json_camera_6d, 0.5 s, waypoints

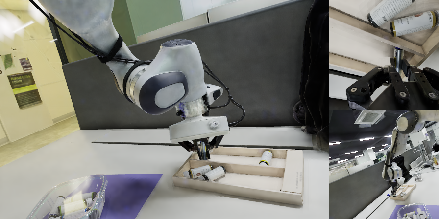R 117 133 662, 26 81 52, -96 17 22, 17. Camera 332, -22 -95 -23
{"arm": {"position": [0.117, 0.133, 0.662], "rotation": [-0.088, 0.557, -0.826, -0.961, 0.172, 0.219], "gripper": 0.017}}

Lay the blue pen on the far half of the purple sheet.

{"arm": {"position": [0.073, 0.081, 0.637], "rotation": [-0.052, 0.502, -0.863, -0.967, 0.189, 0.169], "gripper": 0.000}}
